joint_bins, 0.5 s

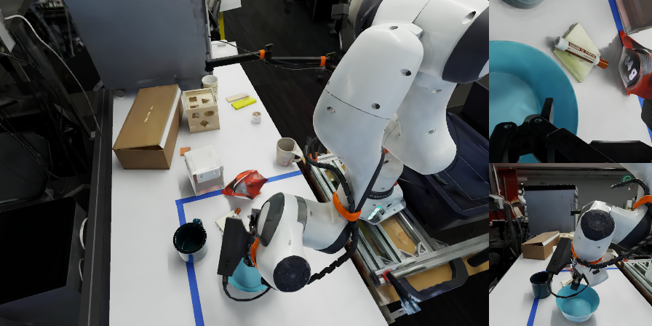R joints 11 12 9 -141 -52 126 -96, 420 27 127, 4 -64 -77, -38 -72 58, 89. Camera 529 366 871, -18 -62 -76, -96 28 0

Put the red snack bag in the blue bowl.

116 139 116 134 126 110 96 255
